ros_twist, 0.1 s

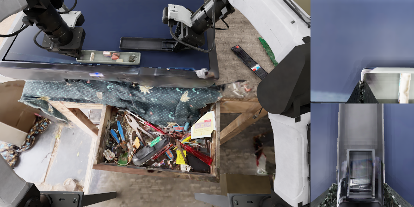R 475 -63 128, 7 53 -84, 100 -4 6, 47. L 429 252 124, 18 -2 -98, -5 -100 1, 1. Camera 53 2 552, 43 0 -90, 1 -100 0

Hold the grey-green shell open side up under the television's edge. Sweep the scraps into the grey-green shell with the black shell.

right_twist: {linear: {x: 0.000, y: 0.000, z: 0.000}, angular: {x: 0.00, y: 0.00, z: 0.00}}
right_gripper: {position: 0.003}
left_twist: {linear: {x: 0.000, y: 0.000, z: 0.000}, angular: {x: 0.00, y: 0.00, z: 0.00}}
left_gripper: {position: 0.000}
